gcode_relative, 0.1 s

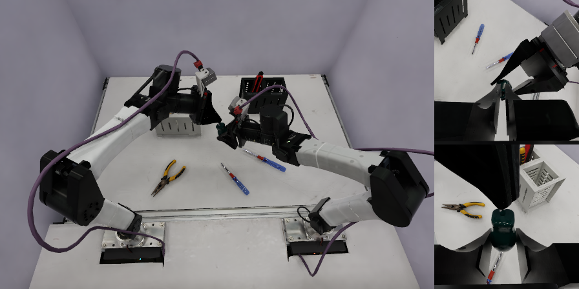R 277 2 205, 45 85 -29, 88 -47 0, 34. L 291 21 277, 22 -90 -38, -87 -36 34, 6. Camera -172 47 858, 53 -3 -85, -3 -100 2

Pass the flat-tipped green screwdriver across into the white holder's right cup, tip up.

T1 G91 G1 X0.0 Y0.0 Z0.0 A0.0 B0.0 C0.0 S0.0
T2 G91 G1 X0.4 Y-0.4 Z0.1 A0.0 B0.0 C0.0 S0.0
